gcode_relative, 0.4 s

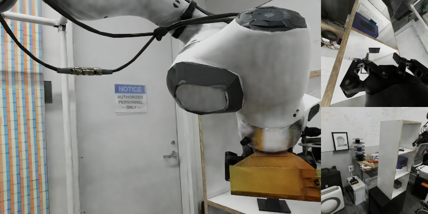R 567 -199 76, 53 38 -76, -58 81 0, 86. Camera 157 -448 238, 56 83 4, 83 -55 -7

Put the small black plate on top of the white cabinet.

G91 G1 X43.7 Y15.8 Z-9.3 A2.0 B-3.3 C-4.9 S66.9
